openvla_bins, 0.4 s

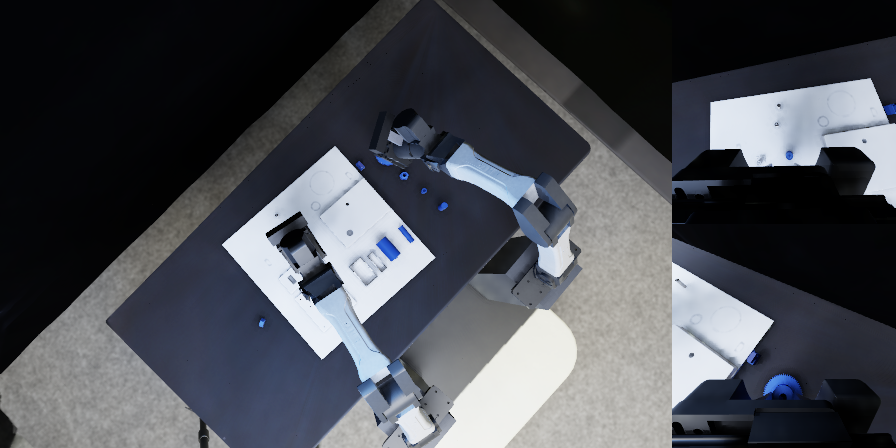R 136 -181 1417, -59 -11 80, 29 -96 8, 30. L -82 64 1367, -31 -39 87, 84 -55 5, 33. Camera 1428, 0 -8 -100

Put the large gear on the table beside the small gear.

128 128 129 128 128 127 67 128 128 127 128 128 128 114
